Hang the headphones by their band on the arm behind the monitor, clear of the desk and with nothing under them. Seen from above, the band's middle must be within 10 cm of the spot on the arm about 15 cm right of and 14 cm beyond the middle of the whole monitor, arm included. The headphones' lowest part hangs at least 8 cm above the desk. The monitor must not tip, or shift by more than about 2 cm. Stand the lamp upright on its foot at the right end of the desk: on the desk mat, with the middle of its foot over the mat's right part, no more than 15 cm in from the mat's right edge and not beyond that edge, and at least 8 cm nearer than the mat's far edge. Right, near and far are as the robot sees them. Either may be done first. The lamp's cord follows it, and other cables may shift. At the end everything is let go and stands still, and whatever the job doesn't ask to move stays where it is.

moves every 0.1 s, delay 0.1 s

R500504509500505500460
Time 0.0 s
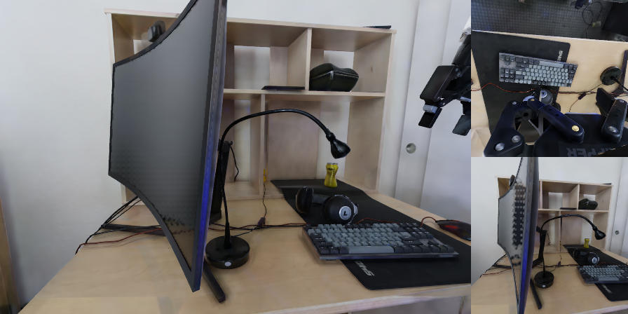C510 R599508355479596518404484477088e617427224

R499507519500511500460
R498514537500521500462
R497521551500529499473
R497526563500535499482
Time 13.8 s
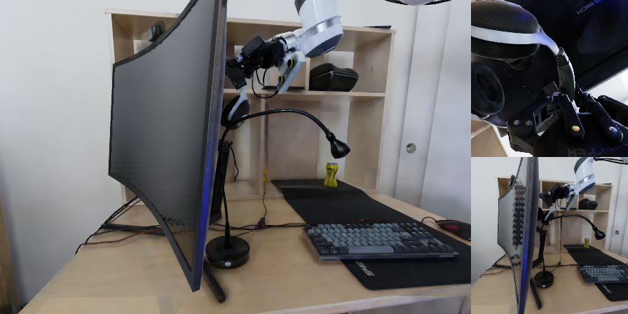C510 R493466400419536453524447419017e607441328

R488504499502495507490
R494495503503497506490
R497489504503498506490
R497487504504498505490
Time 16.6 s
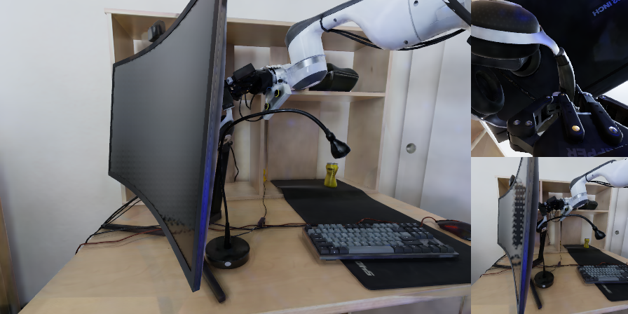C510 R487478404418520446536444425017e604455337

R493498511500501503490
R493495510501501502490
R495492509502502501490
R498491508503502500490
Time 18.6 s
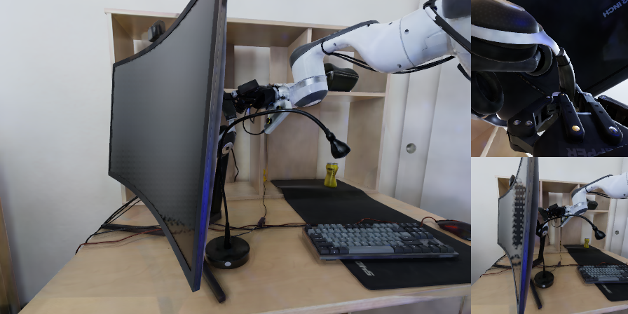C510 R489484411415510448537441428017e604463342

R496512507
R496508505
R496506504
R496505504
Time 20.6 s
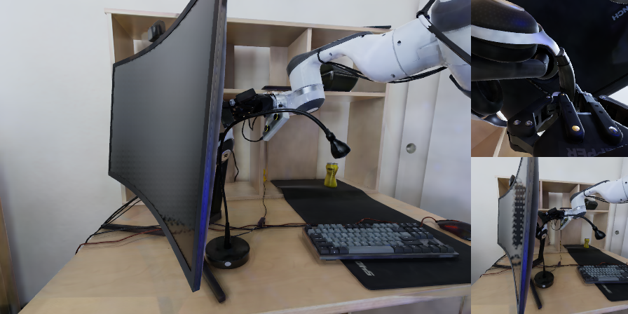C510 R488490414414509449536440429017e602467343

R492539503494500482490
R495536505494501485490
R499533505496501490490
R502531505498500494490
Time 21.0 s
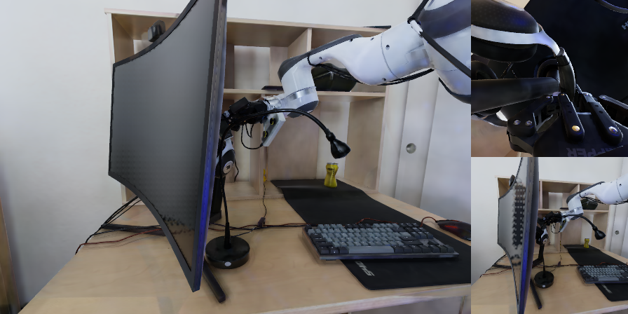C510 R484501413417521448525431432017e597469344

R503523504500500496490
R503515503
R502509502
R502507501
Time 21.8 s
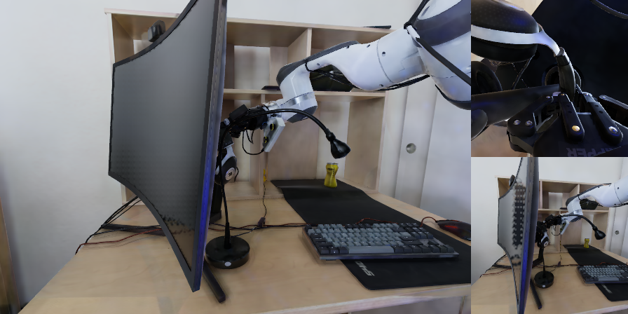C510 R485506414417523449522430433017e596471344

R501506500
R501506499
R501506499
R501506499
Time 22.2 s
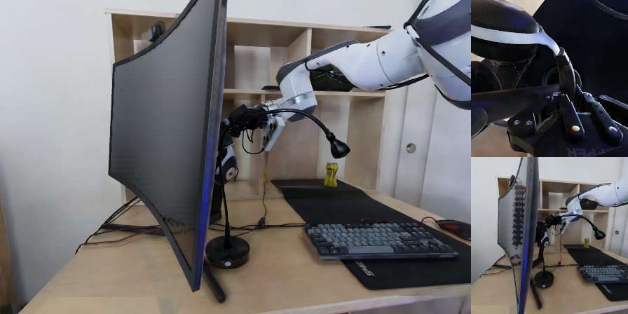C510 R485506414418524449522430432017e595471344

R501506499
R501506499499499499524
R501506499499499499524
R501506500499499500524
R500500500499500501516
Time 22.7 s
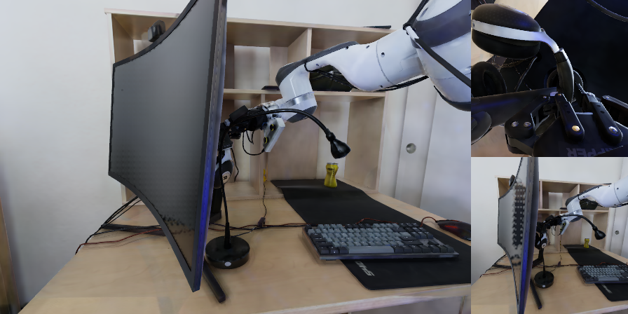C510 R485508414418525448521429433030e595472344

R500495500500500502507
R501492499
R501492499
R500493498
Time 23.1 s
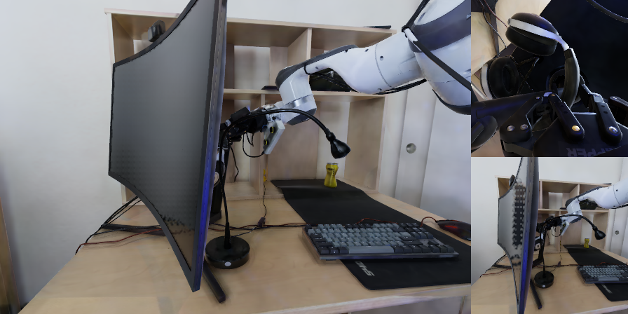C510 R485509415418524448521429433041e595473345

R500494497
R500495496
R500497497
R501499497
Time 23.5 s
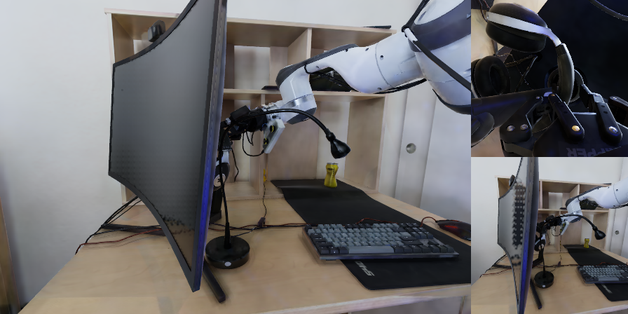C510 R485508415418523448522429433041e595473345

R512497502
R522495507
R537493510502499499500
R549492512504499498500
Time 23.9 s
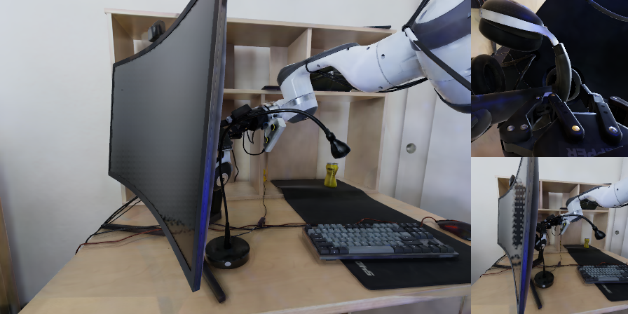C510 R487506415418523448522429433041e596472345

R562494501512497496500
R570496488520494493500
R565506471527491490514
R558516457532490486514
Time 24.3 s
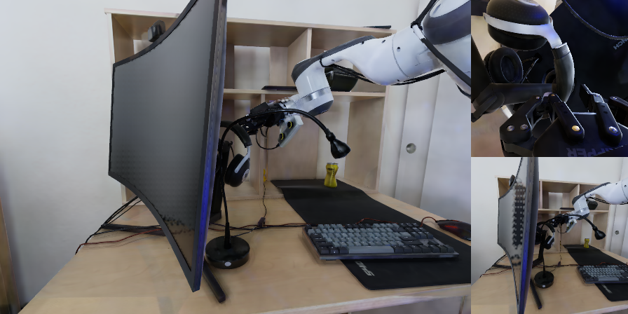C510 R500505418418527449523435427041e602469344

R542529448535490484511
R529543444538491483500
R518553442538491483500
R514557442538491483500
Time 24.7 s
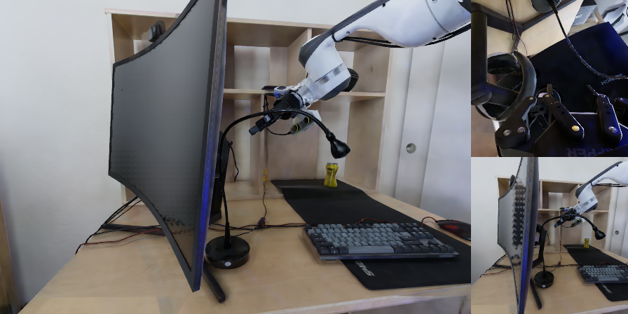C510 R512507410426548454527459413055e610449333

R513553447534492484500
R515547453531493485500
R516536464525495487500
R515527473520496490500
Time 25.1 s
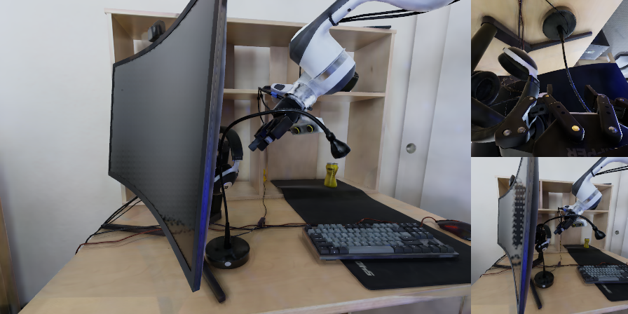C510 R513521394437571469533488406055e607431317

R512516484514498494500
R508508492509499497500
R505504498506500498500
R503502501504500499500
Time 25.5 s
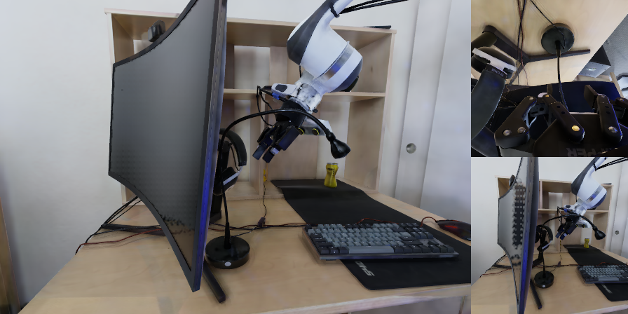C510 R515526389443578475535497406055e604425308

R501501502503501500500
R500501502503500500500
hold
hold
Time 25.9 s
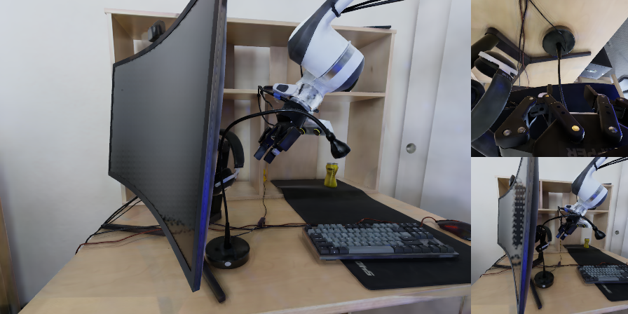C510 R516526389443579477535498406055e604425308

hold
hold
hold
hold
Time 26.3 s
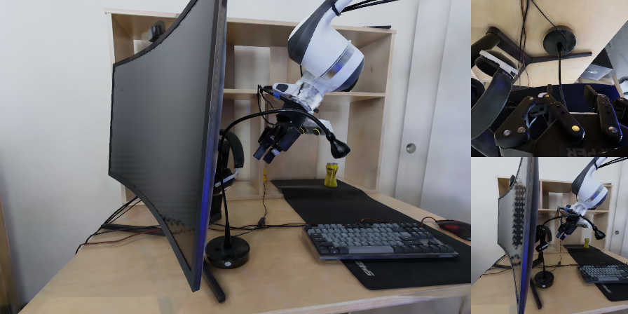C510 R516526389443579478535499406055e604424307

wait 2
R492511497
R484521494
R470538490
R458552487
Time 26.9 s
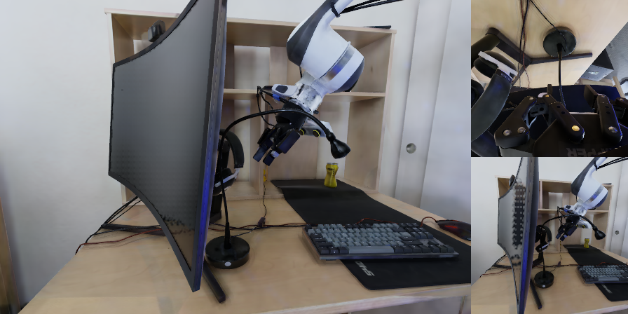C510 R515529388443580479535500406055e604425308

R454557486
R456557488
R462552492
R466548495
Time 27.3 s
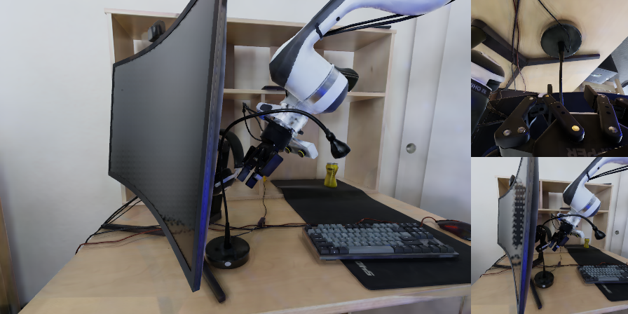C510 R503542383443579479536501407055e602429315

R471541497
R474536498
R481525501498502500460
R486516504498502500460
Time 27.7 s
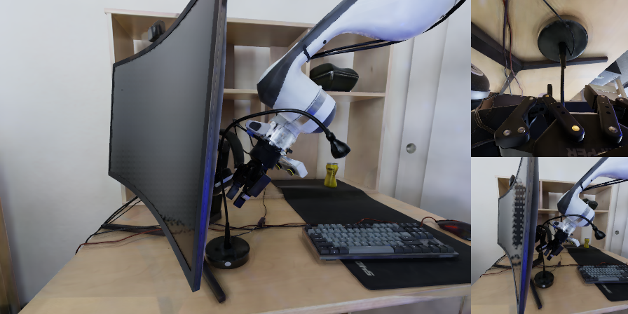C510 R497553380443579479536501407054e599435321

R491509506498502499460
R492506507498501499460
R492505506498501499467
R492506505498501499477
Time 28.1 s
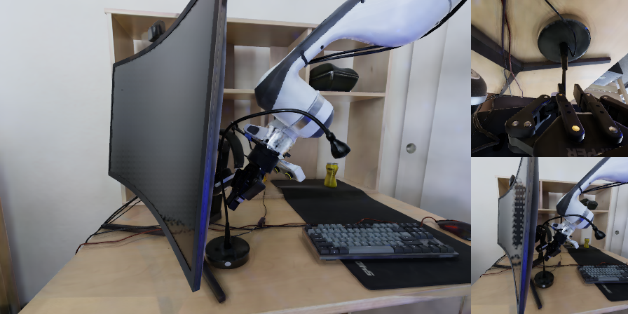C510 R495555380442579479535501406017e599436323

R493506503498501499487
R495506500
R496504499
R498501499
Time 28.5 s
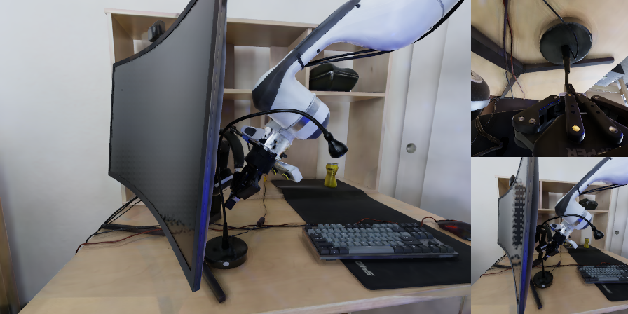C510 R494556381443580479534500406000e598437324

hold
R500498499
R500498499
R500498499
R500498499
R500498499
R501498499
R501498499
R501498499
R501498499
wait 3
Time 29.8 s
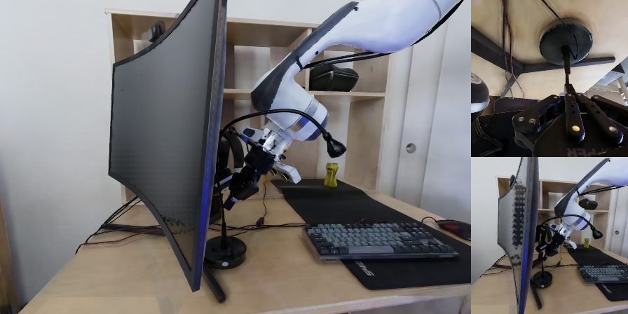C510 R493556381443579479534500406000e597438325

hold
hold
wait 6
R501501500500500500534
R501501500500500500534
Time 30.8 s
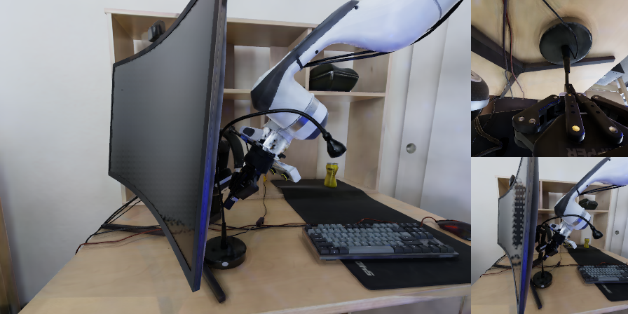C510 R493556381443579479535500406001e597438324

R501501499500500500531
R501501499500500500522
R501501500500500500512
hold
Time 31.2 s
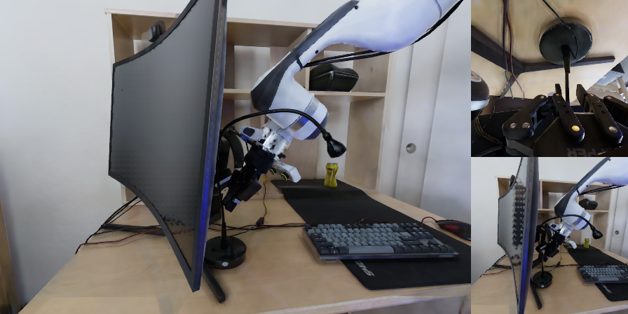C510 R493556381443579479535500406030e597438324

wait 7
R492500498
R484500495
R484501496500500500466
R486501497500500500466
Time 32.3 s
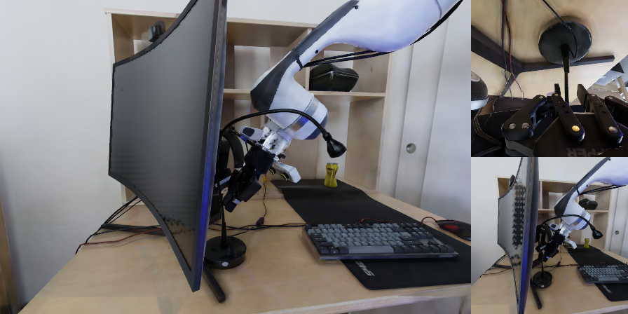C510 R493556380443579478535499406032e597438324

R490502501500500500469
R493502503501501500479
R494502504501501500489
R494502504501501500493
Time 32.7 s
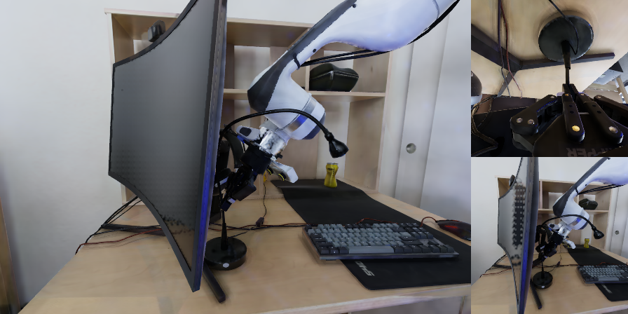C510 R491556379443579477536499407007e596438324

R494502504501501500493
R495502504501501500493
R495502504
R496502503
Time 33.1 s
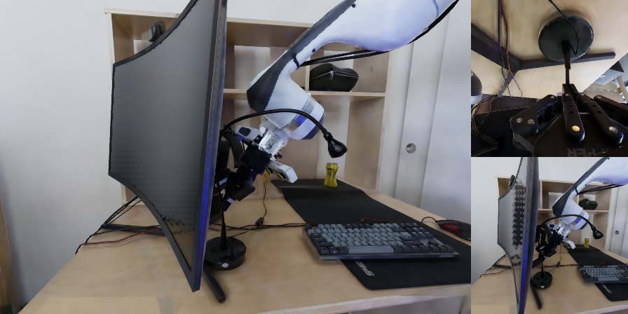C510 R491556379443579478535499406007e596438324

R497502503
R497502503
R497502503
R497502503
R497502503
R497502502
R497502502
R497502502
R497502502
R497502502
R497502502500500501517
R497502502500500501517
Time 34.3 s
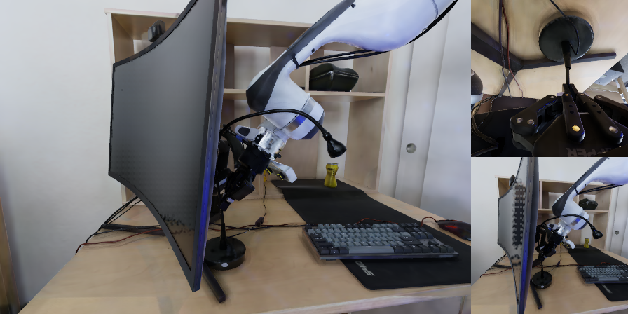C510 R490556379443580478535499406007e596438324

R497502502500500501516
R499502502500500501507
R502500502
R504499502
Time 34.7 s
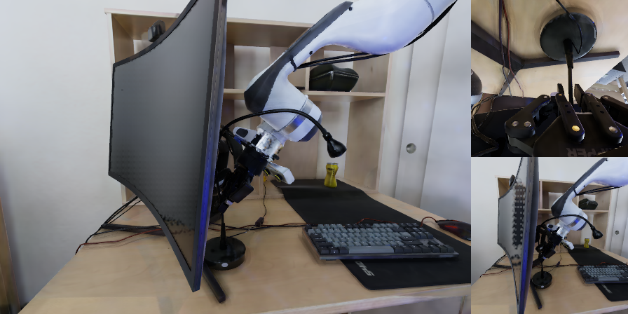C510 R489557379443579479535500406023e595439325

R504498501
R503498499
R503498498
R503498498
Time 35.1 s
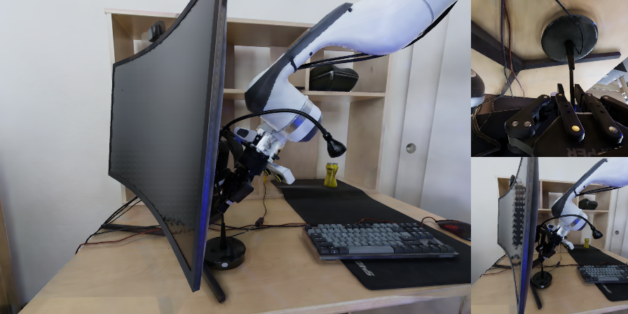C510 R489557380443579479534500406023e595439325

R503498498
R500498495
R497498491
R497498491
R498499491
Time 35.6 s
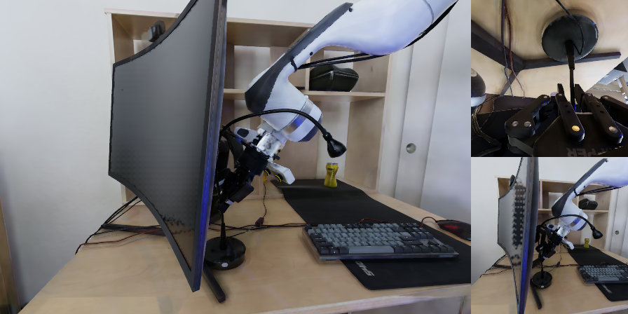C510 R489556380442579479535500406023e596439325

R500500493500500499476
R501500494500500499476
R501500494500500499479
R501500495500500499489
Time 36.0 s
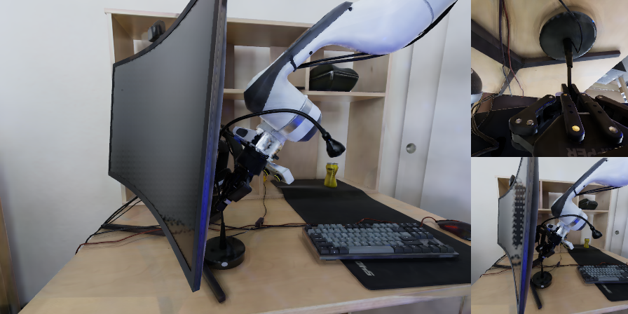C510 R488556379442579478535500406009e595439325

R501500495500500499492
R501500495500500499492
R501500495500500499492
R501500496
R501500496
R501500497
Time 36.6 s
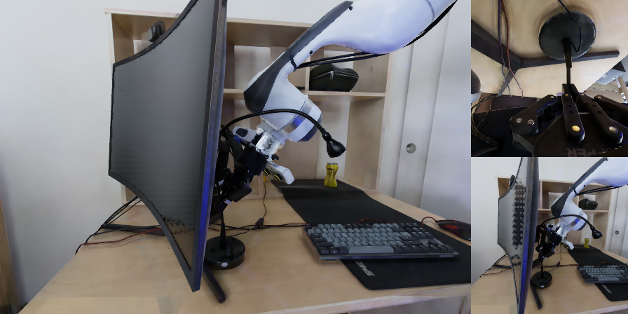C510 R488556379443579478535500406007e595439325

R500500498
hold
hold
hold
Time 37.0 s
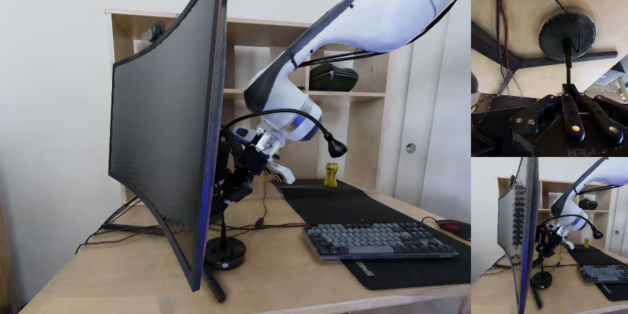C510 R489556378443579478535500406007e595438324

hold
R501487501
R503474501
R510456503499502500492
R516438507499503501492
R537434518500509501492
R557438527501514501492
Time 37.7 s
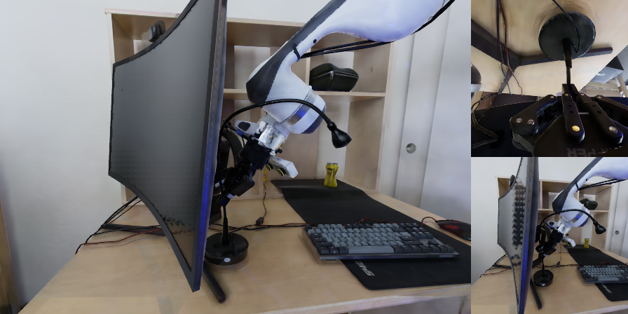C510 R490552377443579478534499406007e596435321

R575453535501522500492
R586465539501528500492
R584473540501532500492
R578477541502536500492
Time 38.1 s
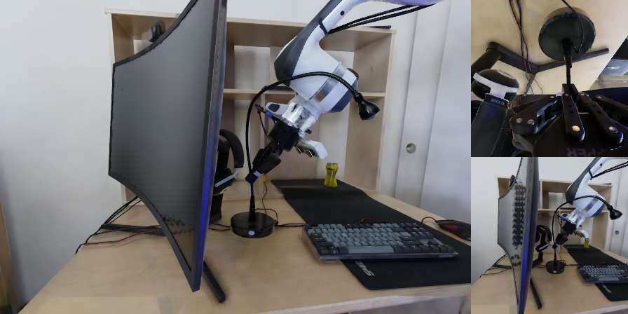C510 R512540388439579492510498401007e601425308

R569478543503538500492
R562479543503539500492
R558478543503540500492
R556478545503541500492
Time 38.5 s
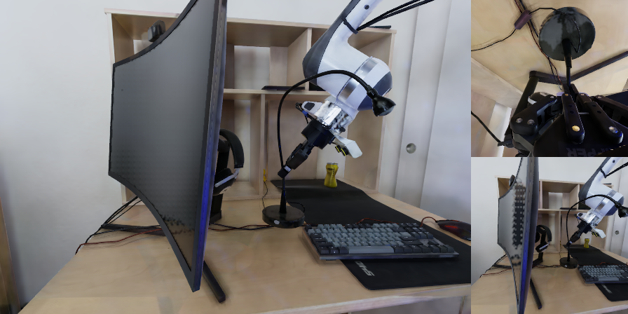C510 R534539399442580516471498404007e602420300

R558478546502541500492
R561478548502541501492
R564479550503541501492
R567481551503542502492
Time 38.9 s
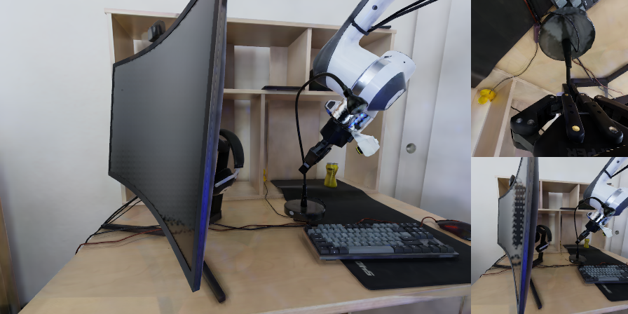C510 R553538410456581538434500425007e602419297

R569483553503542502492
R570486555503541502492
R569490555504539501492
R549491546504528501492
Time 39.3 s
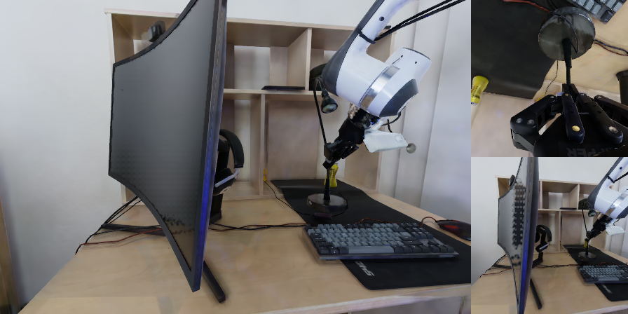C510 R573536420474581552411500455007e602420298

R543493544504524501492
R531490541504519502492
R539490546505521501492
R535489543505518500492
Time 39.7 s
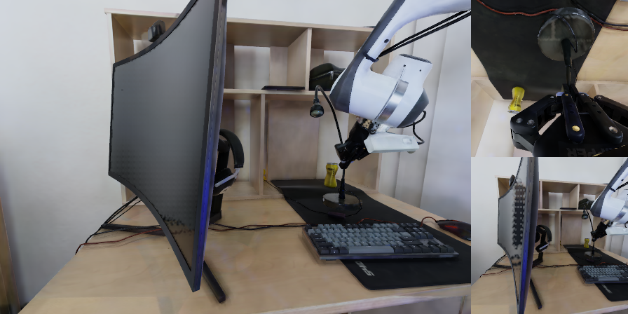C510 R591538428491582557401500485007e600422303

R547491548505522499492
R537491543505517498492
R551493550505521497492
R562495556504526497492
